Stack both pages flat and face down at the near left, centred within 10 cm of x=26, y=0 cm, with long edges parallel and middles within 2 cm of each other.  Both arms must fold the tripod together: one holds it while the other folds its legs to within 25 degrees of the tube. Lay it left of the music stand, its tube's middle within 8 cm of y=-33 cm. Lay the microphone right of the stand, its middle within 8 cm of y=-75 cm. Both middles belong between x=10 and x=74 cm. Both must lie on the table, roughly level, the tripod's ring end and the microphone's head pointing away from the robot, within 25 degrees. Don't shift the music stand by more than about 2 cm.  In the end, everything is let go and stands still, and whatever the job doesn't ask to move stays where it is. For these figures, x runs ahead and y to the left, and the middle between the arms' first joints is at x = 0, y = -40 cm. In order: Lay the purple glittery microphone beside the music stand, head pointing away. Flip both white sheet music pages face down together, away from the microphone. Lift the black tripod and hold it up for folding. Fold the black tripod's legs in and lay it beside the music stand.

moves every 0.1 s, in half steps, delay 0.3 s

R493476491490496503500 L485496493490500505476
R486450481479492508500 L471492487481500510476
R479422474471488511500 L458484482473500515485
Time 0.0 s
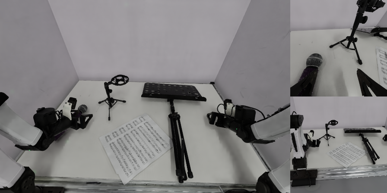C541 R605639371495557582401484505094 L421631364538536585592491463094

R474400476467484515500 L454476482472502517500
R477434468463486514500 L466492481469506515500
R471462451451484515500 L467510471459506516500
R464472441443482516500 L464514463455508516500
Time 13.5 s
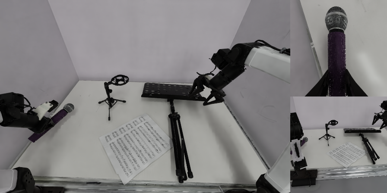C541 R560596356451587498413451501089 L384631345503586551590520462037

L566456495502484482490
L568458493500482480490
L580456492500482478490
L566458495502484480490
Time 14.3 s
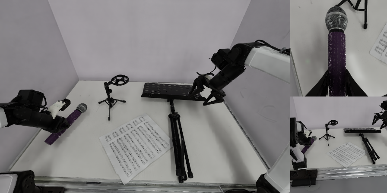C541 R560596356451587498413451501089 L408626340517587546594500466037

L565448508506480479490
L569448509506480477490
L585446508506480475490
L571446511508482477490
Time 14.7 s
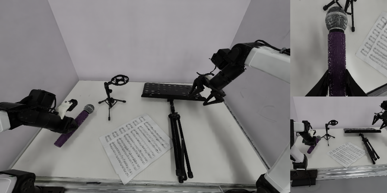C541 R560596356451587498413451501089 L420625337523587543595491469037

L568444517508480477490
L573444523508478475490
L589442525509480473490
L579446526510484475490
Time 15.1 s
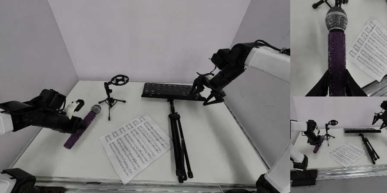C541 R560596356451587498413451501089 L432623335528587541595482473037

R476500500500500504500 L579446528510482475490
R452500501501500508500 L582442532511480473490
R430500501501500512500 L596438535511480471490
R438500506501502512500 L584440532511482473490
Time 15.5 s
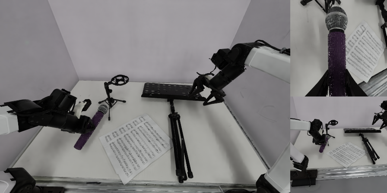C541 R560596356451587498413451502089 L443621334533586539594474478037

R433502511501504514500 L584440536511480471490
R425504513499506514500 L588438538511480471490
R409502513500504516500 L604438536511482469490
R421502512500504516500 L590438533513484471490
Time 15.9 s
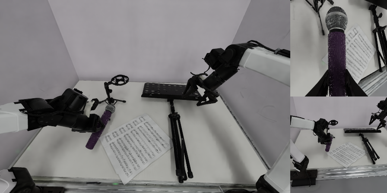C541 R552595355448585497415448500089 L454620334538584539593466483037

R421498514502504518500 L588438536513482469490
R418492520504506520500 L590436537513482467490
R405490517504504520500 L606432540511482465490
R417492516504504518500 L594434535513486469490
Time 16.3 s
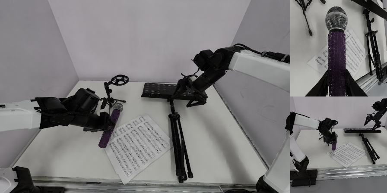C541 R540597354444583495417444501089 L465619335543582539590459488037

R418492520504504518500 L594432535513484469490
R418488524506506520500 L596430535511484467490
R408488525508504519500 L610428535511482465490
R420488520508504517500 L594432533511486467490
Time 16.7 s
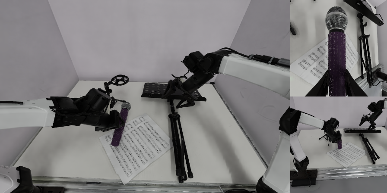C541 R529598354439579494421439502089 L477618337547578540587451493037

R426496521508504515500 L593432531511484467490
R434502523510504515500 L593430531511484465490
R436506524509504513500 L600426532511484465490
R440510522509502511500 L597428527511486465490
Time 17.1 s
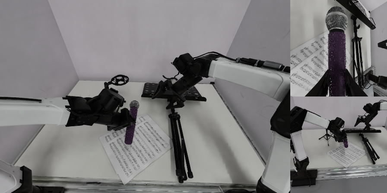C541 R518600354436576494424436503089 L489617338552575541583444497037

R458506518507502509500 L569430525511488471490
R464508520507504507500 L545432524512488477490
R468506521509504507500 L528434521512490481490
R468510519509504505500 L524436520512492483490
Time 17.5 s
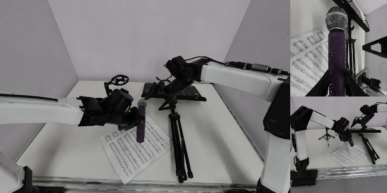C541 R510602354433574495426433503089 L500616340556571542578437501037

R469514515508502503500 L524438518512494483490
R474514517508502503500 L524438518513494485490
R478514518508504503500 L524438518515494484490
R480512520508504503500 L524438518515494484490
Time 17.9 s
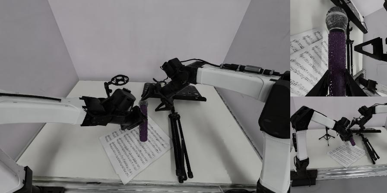C541 R506604355432573495427432503089 L502615340557570543576436503037

R480514518508504501500 L524440518513496485490
R481516516508504501500 L524440516513496485490
R485512516508504501500 L524440516513496485490
R491506515508504501500 L524440516513496485490
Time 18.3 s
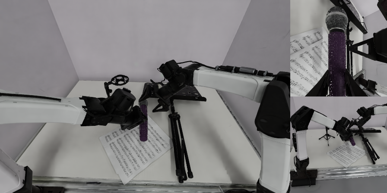C541 R503606355431572495428431503089 L502615340557570544576436503037

R496506517508504501500 L524440516513496485490
R497506514506504499500 L524440516513496485490
R497506514506504499500 L521444514513496485490
R497506514506504499500 L515460509509496489490
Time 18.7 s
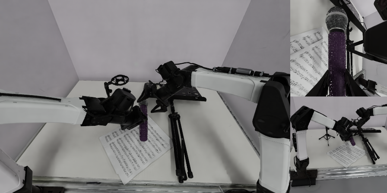C541 R502607355431572495428431503089 L502615341557570544576435503037

R497506514506504499500 L507476505505498493490
R497506514506504499500 L500484502
R497506514506504499500 L500484502
R497506514506504499500 L500484502
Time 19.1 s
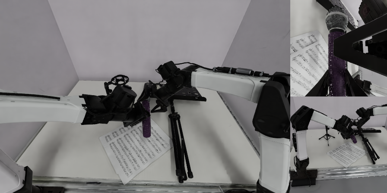C541 R501607355430572496428430503089 L505610342560565547573432501037

R497506512506502499500 L500484502
R499506508 L500484502
R498504504 L500484502
L500484502
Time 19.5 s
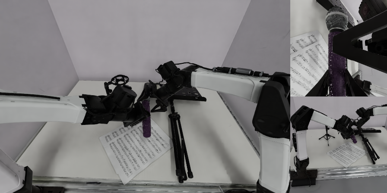C541 R501607356431572497428431503089 L505610342560565547573432501037

L500486502
L500488500
L500490500
L498492500
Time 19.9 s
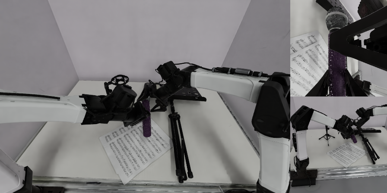C541 R501607357431572498428431502089 L505609343560564548573431501037

L498494500
L498494500
L500494500
L500494500
L498494500
L498496500
L498496498
R502502500500500500460 L498496498
R502502500500500500460 L498496500
R500500500500500500460 L498496498
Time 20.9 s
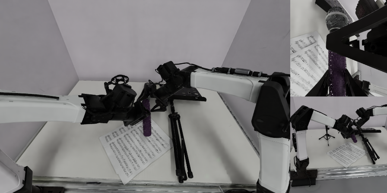C541 R501608357431572498428431502089 L505608343560564548572431501037

R500498500500500500460
R498494500500500502460
R498492498500498502460
R498492498500498502460
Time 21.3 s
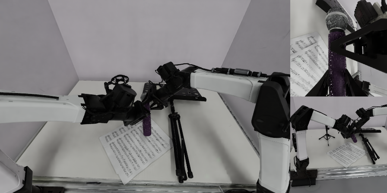C541 R501609357431573499427431503043 L505608343560563549572431501037

R498492498500498502460
R498492498
R498492498
R498494498
R498492498
R498494498
R498494498
R498494498
R500494500
R500494500
R500494500
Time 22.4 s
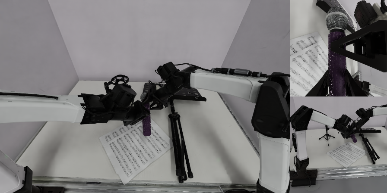C541 R501609357431573499427431503042 L505608343560564549572431501037

R500494500
R500494500
R500494500
R500494500
R500494500
R500496500
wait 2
L502502502500500500540
L502502502500500500540
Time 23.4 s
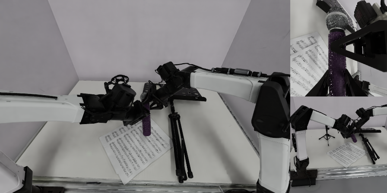C541 R501608357431573498427431502041 L505607343560563549572431501037

L502502502500500500540
L494522499497498506522
L490542497493498513517
L490544497493498515510
L488546497491498515500
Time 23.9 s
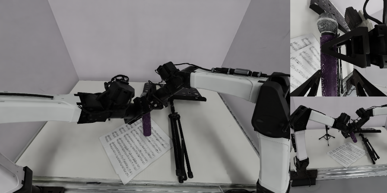C541 R501608357431573498427431501041 L506602343565558550567426498079

L488546497491498515500
L488546497491498515500
L470528483491498515500
L450510467491498515500
L442504460492498517500
R528494501 L434514464491508527500
R558492500 L433540474488516539500
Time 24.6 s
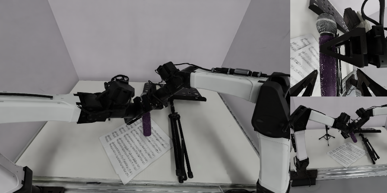C541 R501608357431573498427431501041 L506601343565557550567426498093

R566492495 L438570484484520546500
R588486497502500496490 L445582493485522550500
R592470497507498493490 L456574500486524546500
R597468488507496491490 L464566504490528543500
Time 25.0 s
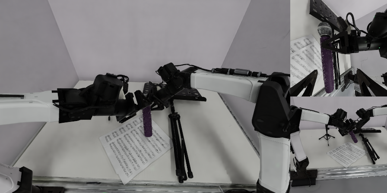C541 R502609356431573497427431502041 L501592338567555550566425494093

R577476482505496491490 L472562503490522537500
R582486480503494486490 L472574503488524541500
R586496477502494480490 L472580503486524544500
R604502476501494472490 L471582509486528546500
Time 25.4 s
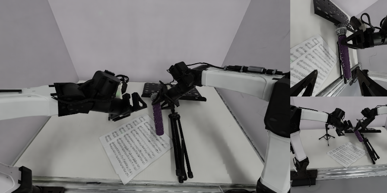C541 R516609358434575499425434504041 L495596339564565542575435487093

R588500479502498476490 L470574505486520540500
R594498479503498472490 L468576501486522540500
R598502476503496470490 L468574499484524540500
R612506477502496464490 L466576505484528542500
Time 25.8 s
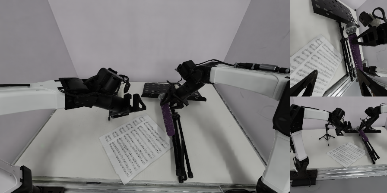C541 R525608357438578497422438503041 L494599341561571536579442480093

R596506478501498470490 L468572503484522538500
R600506476501498468490 L466576497484522540500
R602506474501496466490 L463574496484524540500
R616508472500496462490 L464572502484526542500
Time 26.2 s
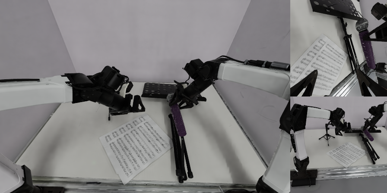C541 R538608357447585498415447503041 L492603344556577529582451471093

R598506474501496468490 L464570500484520538500
R600508472499496466490 L461572496482522540500
R604510470498496464490 L459574492482524540500
R616512470498496460490 L458572498482526542500
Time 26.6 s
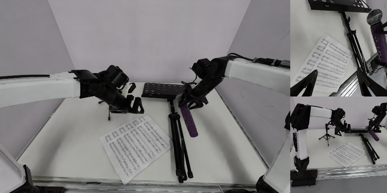C541 R549609356457590499410457503041 L491607346551583524583460462093

R598508472499496466490 L457568496482520538500
R600512470497496466490 L457570492480522540500
R602520470496494464490 L455570492480524540500
R613528467496496460490 L453572497480526544500
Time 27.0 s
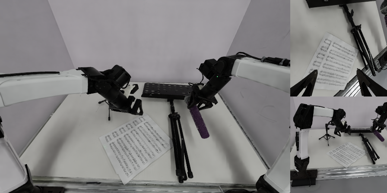C541 R561610356468595500405468503041 L490610348545587520583468454093

R596520470497496466490 L453568493482520540500
R588532473497496468490 L449570491482520542500
R582542476499494470490 L447568491482522544500
R590560475499494468490 L446568499482524546500
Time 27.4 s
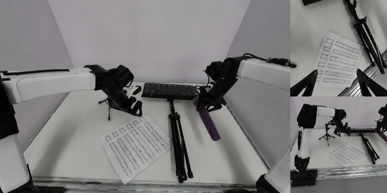C541 R572613355479598499402480503041 L489614350538591514580475445093

R583572484499496470490 L442574502483526548500
R570578493504496476490 L436576498481526550500
R556578498506494479490 L435572494481526550500
R542560498504496481490 L443562490480520544500
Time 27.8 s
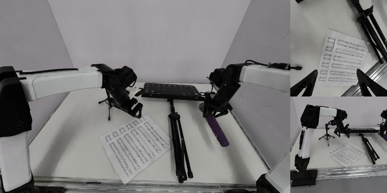C541 R580619352488599496401488503041 L488616352532594511576481438093

R536554500502496484490 L439562490480522546500
R532552501503496486490 L437564490481524548500
R532558495499496486490 L437564492481524548500
R531548489497498486490 L438560486480518544500
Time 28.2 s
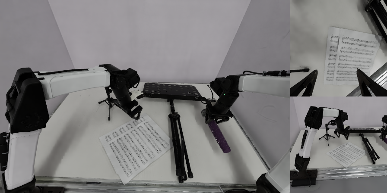C541 R587630351494600497400494502041 L486621355522597508570490429093

R529540489497498486490 L440550480479512536500
R527534489497498486490 L445540475481506530500
R527536487495498486490 L449534477482502526500
R526532483493498487490 L454534478482500526500
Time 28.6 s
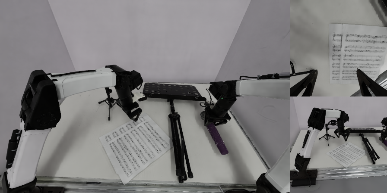C541 R587637352495600499400495502041 L484625357511599506563498422093

R526530481493498487490 L454534478482500526500
R526528481495498486490 L454534478482500524500
R526530479495498486490 L456534478482500524500
R526534479493498487490 L456536478482500524500
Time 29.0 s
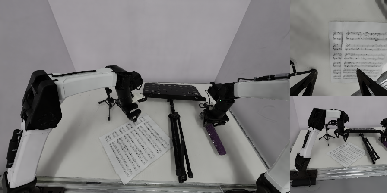C541 R588640353495600500400495502041 L483626357509599506561499421093

R526530479493498487490 L456536478482498524500
R526522481493498487490 L456536478482498524500
R526516481493498487490 L456534478482498524500
R526514479493498487490 L456536478482498524500
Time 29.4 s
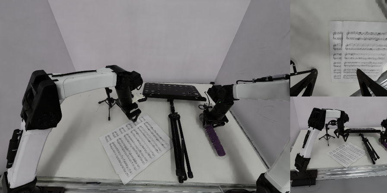C541 R588642353495600500400495502041 L483625357509599506561499421093

R526514479493498487490 L456536478482498524500
R526514479493498487490 L456536478482498524500
R526512479493498489490 L456536478482498524500
R526512477493498489490 L456536478482498524500
R526514477493498487490 L458532478482498522500
R526514477493498487490 L464524479486500517500
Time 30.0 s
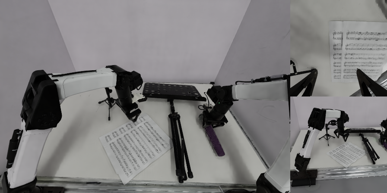C541 R588643353495600501400495502041 L483626357509599505561499421093

R526512477493498487490 L474508482489500513500
R526512477493498487490 L482500484493502509500
R526512477493498487490 L486498483493502507500
R526512477493498489490 L486500485493502507500
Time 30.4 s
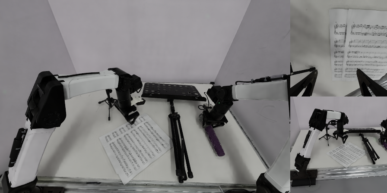C541 R588643354495600501400495501041 L479630356502600501562499421093

R526512477493498489490 L486500485493502507500
R522510480493498489490 L486500485493500507500
R521508484493500491490 L486502483493500507500
R521508484493500491490 L486502483493500507500
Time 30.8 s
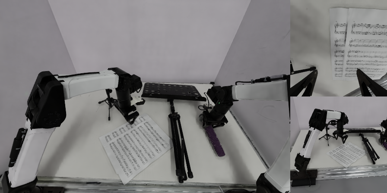C541 R588643353496600501400496501041 L479630356502600501562500421093

R521508484495500490490 L486502485493500507500
R519508484495500490490 L486502483493500507500
R519508484495500490490 L486502483493500507500
R519508484493500491490 L486502485493500507500
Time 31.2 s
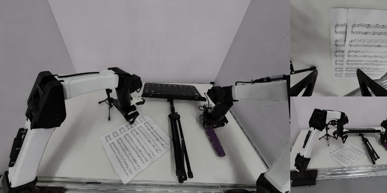C541 R588644353497600501400497501041 L479629356502600501562500421093

R518508482493500491490 L486502485493500507500
R519508484493500491490 L486502483493500507500
R519508484495500492490 L486502485493500507500
R519508484495500492490 L486502485493500507500
R519508484495500492490 L486508483493500507500
R518508482493500493490 L486514483493502507500
R518508482493500493490 L484520481491502507500
R518508482493500493490 L484520481491502507500
R517508484495500492490 L484526479491502509500
R517508484493500493490 L482532480491502509500
R517508484493500493490 L482536478489502509500
R517508484493500493490 L482532480491502509500
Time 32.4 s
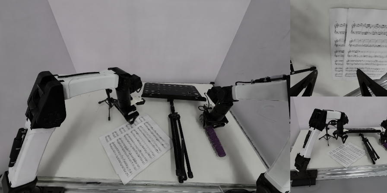C541 R589644353497600501400497500041 L479629356502600501561500421093

R517508484493500493490 L484532479491502509500
R517508484495500492490 L484532479491502507500
R517508484495502492490 L482536480491502509500
R515508484495502492490 L482532480491502509500
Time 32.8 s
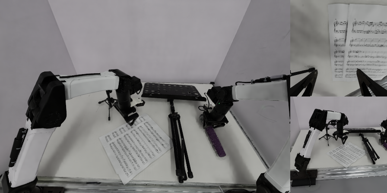C541 R589644353497600501400497500041 L478632356501600500561500421093

R515506484493502493490 L484532479491502509500
R515508484493502493490 L484532479491502507500
R515506484493502493490 L482536478491504509500
R515506484493502493490 L482532478491504509500
